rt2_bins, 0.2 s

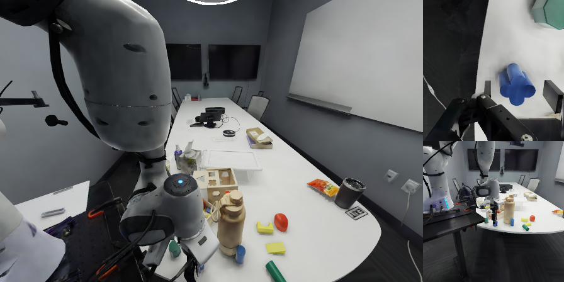R 332 -219 43, 3 -3 -100, 73 68 0, 67. Camera 221 -412 597, 62 64 -45, 72 -70 -1

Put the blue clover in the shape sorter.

0 128 128 128 128 128 128 60
